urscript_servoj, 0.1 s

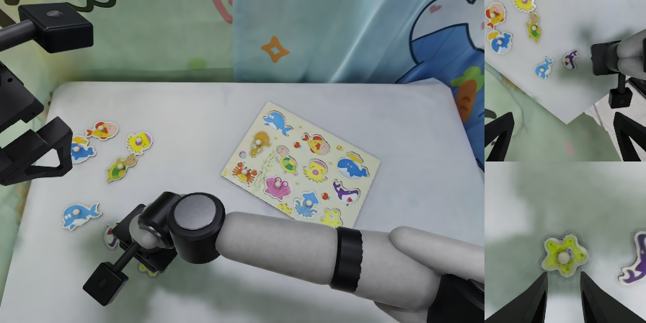R joints -45 25 -76 -107 -24 17 -73, 300 80 48, -23 19 -95, 61 79 1, 28. L joints -101 42 -80 -92 82 81 -23, 398 148 316, -2 -3 -100, -69 -72 3, 89. Camera 251 -48 607, 37 -7 -93, -5 -100 6
servoj([-0.7829, 0.4441, -1.3239, -1.8641, -0.4204, 0.2980, -1.2669]) # right
rq_move(176) # right
servoj([-1.7569, 0.7246, -1.3960, -1.6048, 1.4250, 1.4153, -0.4013]) # left
rq_move(2) # left

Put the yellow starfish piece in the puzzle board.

servoj([-0.7870, 0.4225, -1.3462, -1.8499, -0.4434, 0.2880, -1.2763]) # right
rq_move(175) # right
